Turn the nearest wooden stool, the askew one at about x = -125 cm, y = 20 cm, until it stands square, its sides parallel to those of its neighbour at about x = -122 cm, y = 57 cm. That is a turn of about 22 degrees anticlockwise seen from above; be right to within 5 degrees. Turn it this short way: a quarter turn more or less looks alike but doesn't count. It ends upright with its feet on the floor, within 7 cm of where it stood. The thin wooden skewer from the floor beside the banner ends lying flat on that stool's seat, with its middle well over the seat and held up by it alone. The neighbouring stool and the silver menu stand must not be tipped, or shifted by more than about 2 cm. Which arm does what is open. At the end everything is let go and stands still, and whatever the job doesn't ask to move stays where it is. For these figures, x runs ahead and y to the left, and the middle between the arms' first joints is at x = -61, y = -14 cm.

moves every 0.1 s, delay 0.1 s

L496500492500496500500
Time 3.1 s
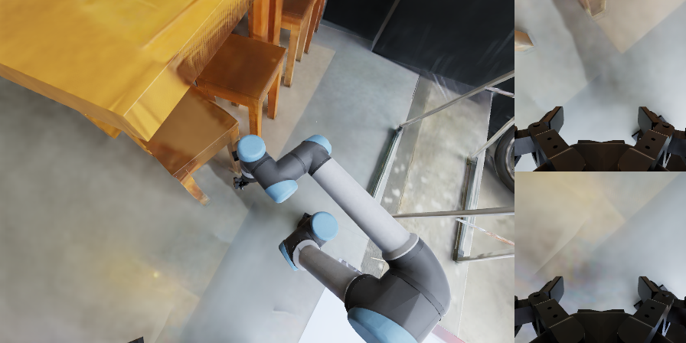C568 R427696181499600499594501534085 L500696317500600500593500536085

L492500483500492500500
L487500468500485500500
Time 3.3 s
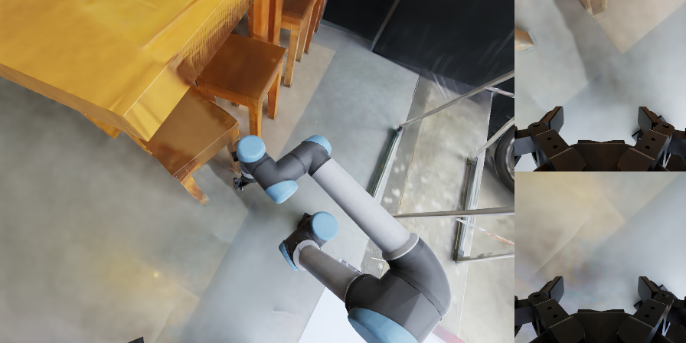C568 R427696181499600499594501534085 L498696314500600500592500540085

L484501459500481500500
L483501445500475500500
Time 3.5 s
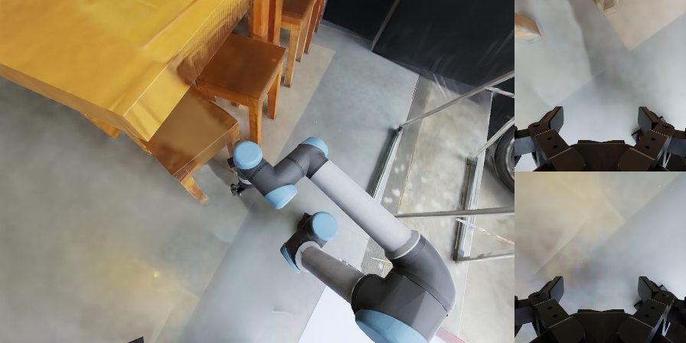C568 R427696181499600499594501534085 L496696308500600500587500550085

L483502437500472499500
R498502510503502499500 L488502431500470499500
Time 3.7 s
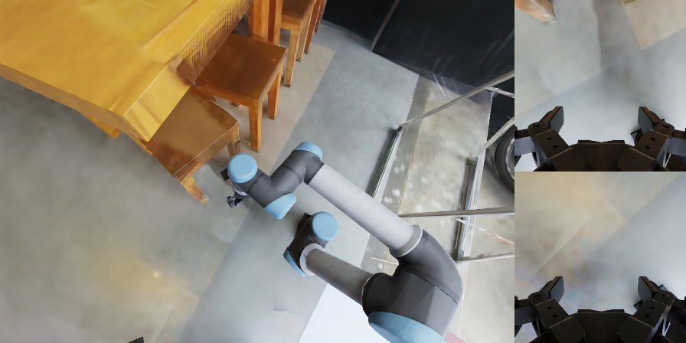C568 R427696181499600499594501534085 L492696297500600500577500564085

R495504520506504499500 L491503430499470498500
R492506534510508498500 L498502430499469499500
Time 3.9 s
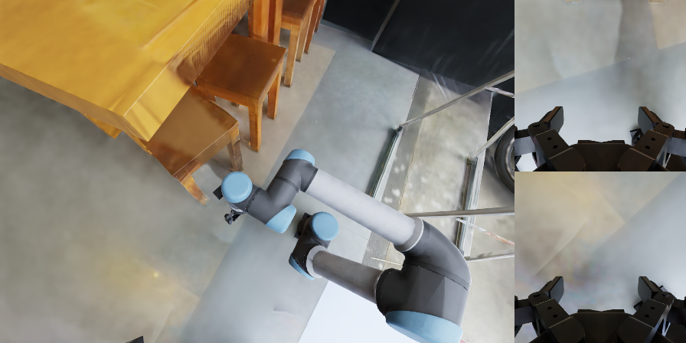C568 R426697184500600502595500532085 L490696284500600500564499577085

R491508541511510497500 L501503430500469498500
R490510546513511496500 L508503431500469499500
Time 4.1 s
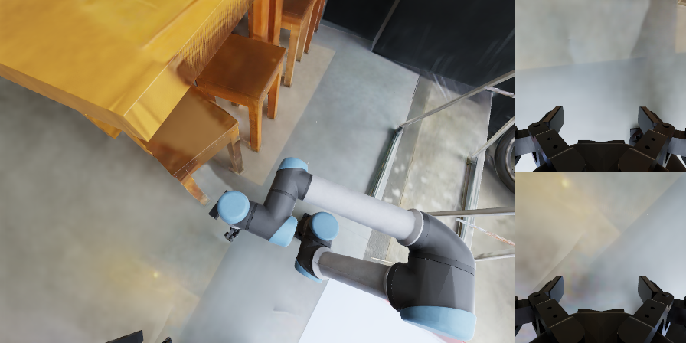C568 R424698191501600510596496526085 L490696272501600500547499588085

R489510547513511496500 L512504431500470498500
R489509546514510497500 L518503432500470498500
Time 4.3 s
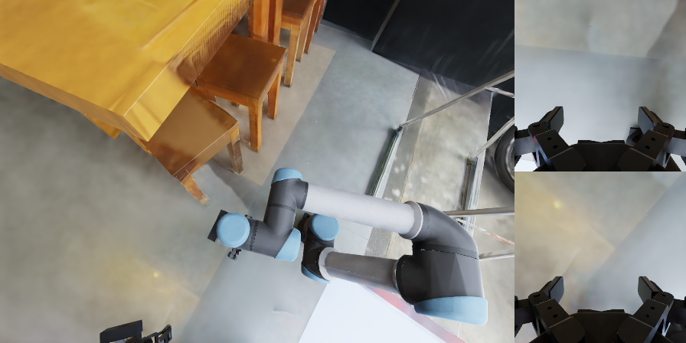C568 R422699200505598518598492519085 L492697259502600501530499595085

R489509546513511497500 L521504433501469498500
R489509546513511497500 L527504436501469498500
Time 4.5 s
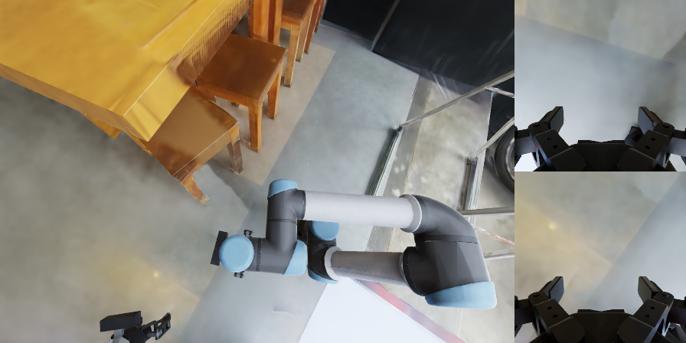C568 R421700209508596526599489512085 L495697247503600502511498599085

R489510547513511496500 L530504438501469498500
R489510547513510496500 L536504440501470497500
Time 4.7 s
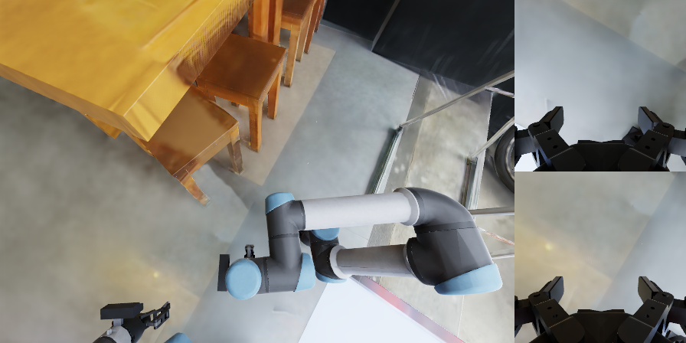C568 R419702217512594533599486503085 L501698235503600503492498600085

R489509547514510496500 L539504442501470498500
R489508547514511497500 L544505446502470498500
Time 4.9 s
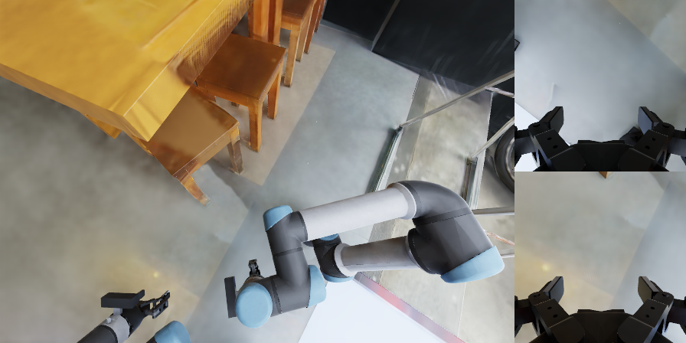C568 R417704226516590540599484496085 L507698225504600504473497596085

R489508546514511497500 L546505448502469498500
R489509546513511497500 L550505452502469497500
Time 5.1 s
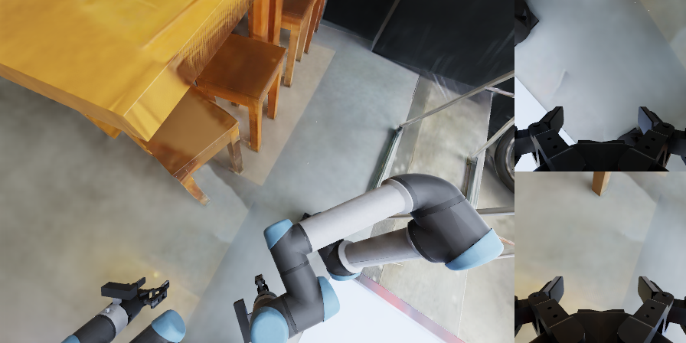C568 R415705235521586547598483487085 L516699215504600506455496589085

R488509546513511496500 L553505455502469497500
R488509547513511496500 L557506460503470498500
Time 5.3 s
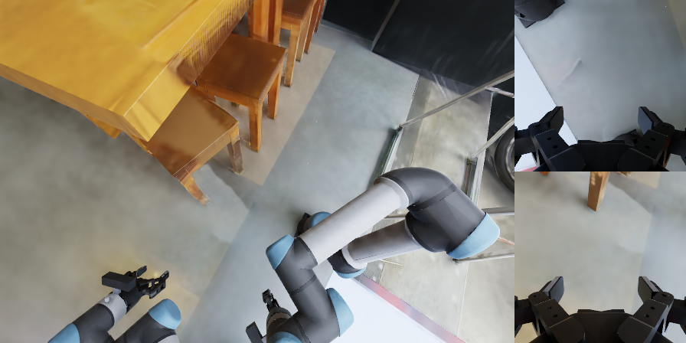C568 R413706243526581552596482479085 L525700207504600507439497579085

R488508547514511497500 L560507462503470498500
R489509547514510497500 L563507467503470498500
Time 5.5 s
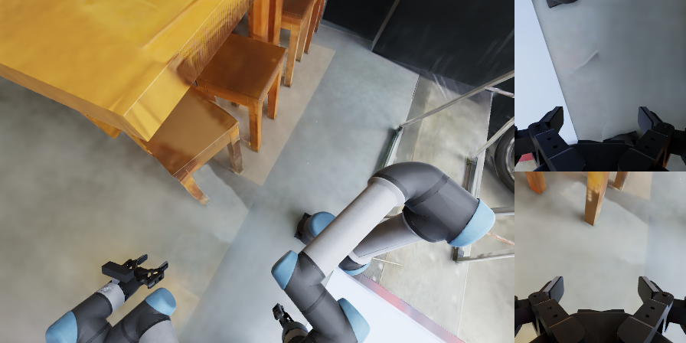C568 R411708252532576557594482471085 L536701200503599510425496566085

R490509546514510497500 L565507470503469498500
R492509546513510496500 L567508476504469499500
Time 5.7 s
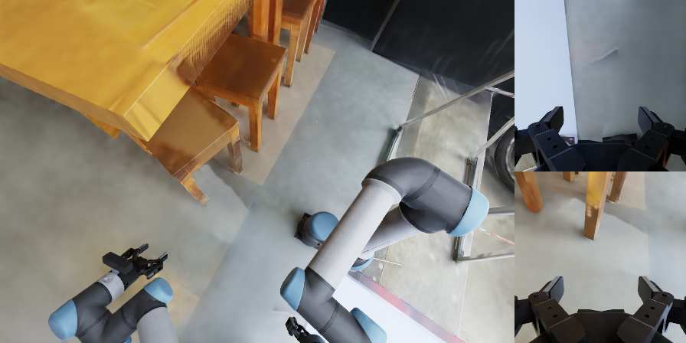C568 R409709260537570561592484463085 L547702194502599512414496551085

R493509547513511497500 L568508479504470499500
R497510548513511497500 L570509485505470499500
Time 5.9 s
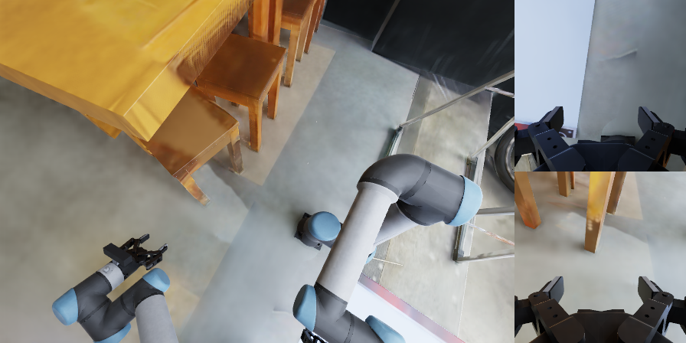C568 R407710269543564564589485456085 L559703190500599515406495533085

R500510548513511497500 L571509488505470499500
R502511548513511496500 L572510495505469500500
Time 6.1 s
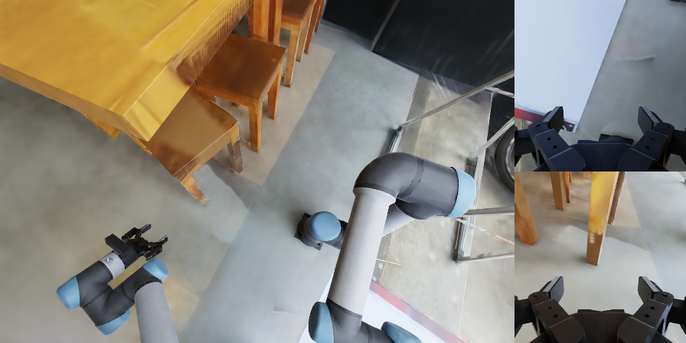C568 R407712278548557566585488449085 L572704187498598517401495515085

R501510548513511496500 L572510498505470500500
R505511547513511497500 L573511505505470500500
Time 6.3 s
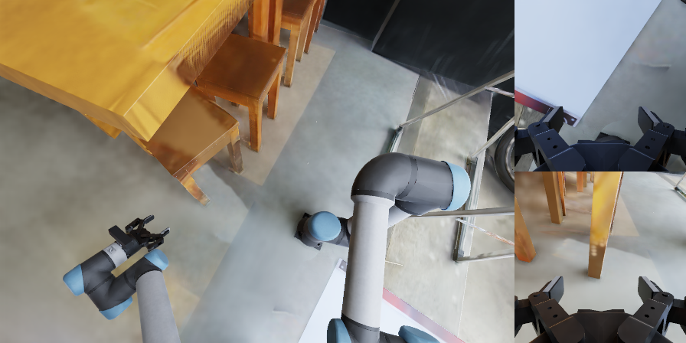C568 R407714286554551567581490442085 L585706187494598519400495495085

R509511547512510497500 L573511508505470500500
R517512544511509497500 L572512514505470501500
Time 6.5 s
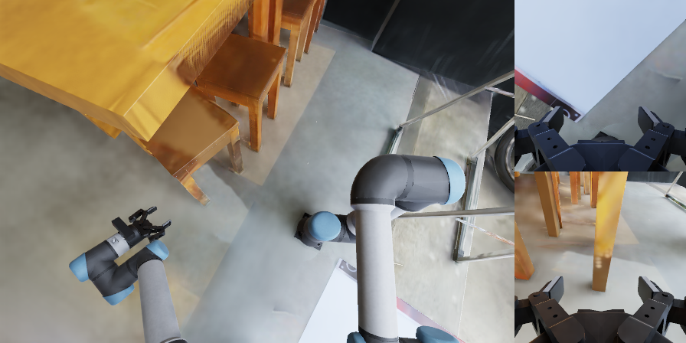C568 R408715295559544567577494436085 L599708188490597520403495477085

R521512541510508497500 L570512517505471502500
R522511532508507498500 L568513523505471502500
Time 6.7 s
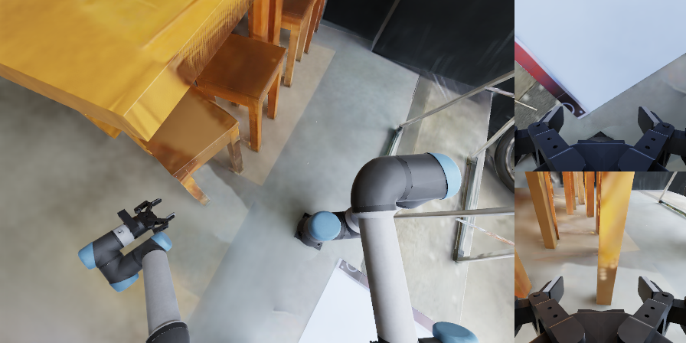C568 R412717302563539567574497432085 L612710191486597521409495459085

R518509527506505499500 L567514526505471502500
R510506515503503499500 L565515531506472503500
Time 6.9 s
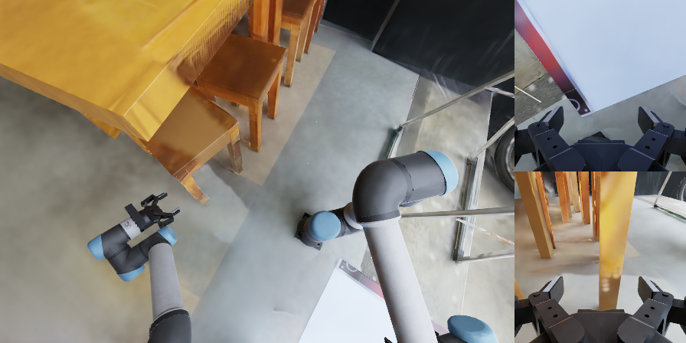C568 R415719307566535566571500430085 L624712195481596521418496443085

R505504507 L564515534505472503500
R501502500 L560515539505472503500
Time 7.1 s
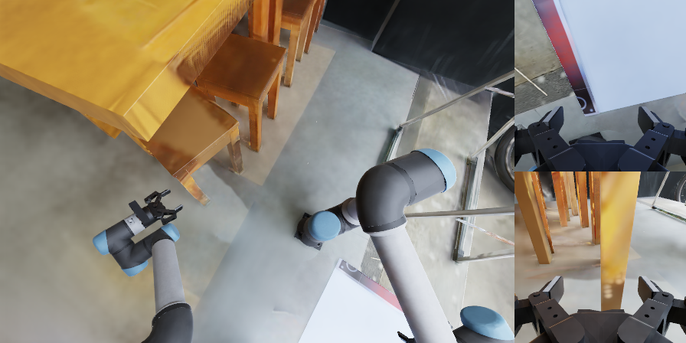C568 R416719309567534566570500429085 L635715201475595520429496430085

R501502500 L558516542505472503500
R501502500 L553516544505474504500
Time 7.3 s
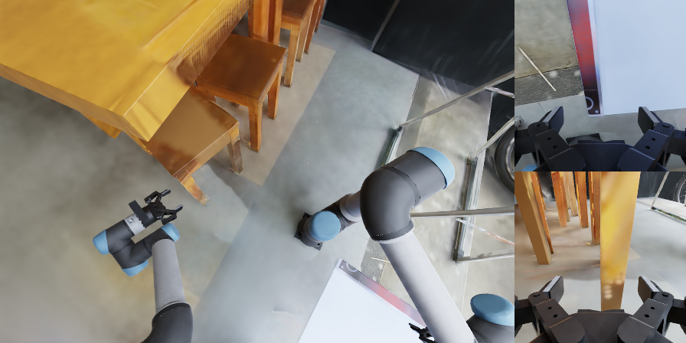C568 R416719309567534566570500429085 L646717209471594518443497418085

R501502500 L549516545504475505500
L540514542503479504500
